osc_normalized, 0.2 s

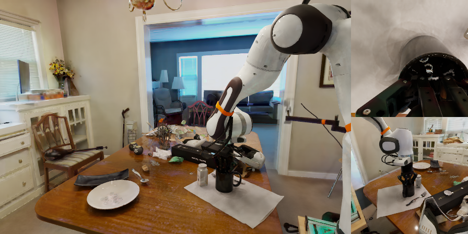R 406 -290 69, -1 -2 -100, 94 -35 0, 14. Camera 210 561 519, 46 -87 -19, -88 -47 -1

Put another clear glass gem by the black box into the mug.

[0.003, -0.002, -0.002, 0.011, 0.002, 0.000, 0.38]
